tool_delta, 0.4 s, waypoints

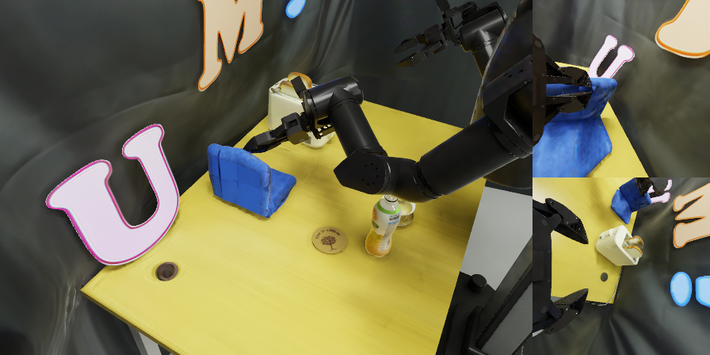R 425 626 1286, -82 57 11, 14 0 99, 92. L -49 688 881, -90 43 -8, 32 77 55, 9. Camera 874, 0 67 74, 100 0 0

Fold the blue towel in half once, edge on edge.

L512520490500500501491
